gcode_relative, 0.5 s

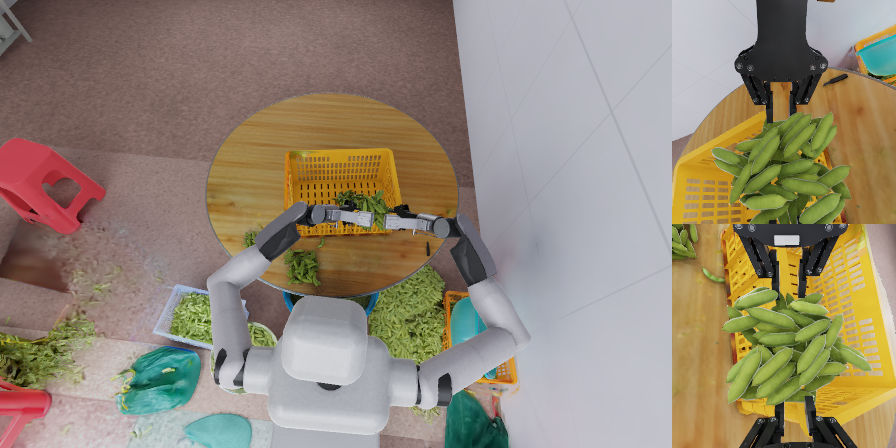R 565 -165 262, 53 54 -65, 79 -3 62, 18. L 564 -43 260, 50 -56 -66, -79 0 -61, 18. Camera -107 -1 1309, 51 2 -86, 9 -100 2

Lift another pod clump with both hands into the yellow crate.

T1 G91 G1 X26.9 Y11.0 Z3.4 A-0.4 B-4.9 C0.0 S17.6
T2 G91 G1 X27.1 Y10.4 Z3.2 A-0.1 B-5.0 C-0.3 S17.6
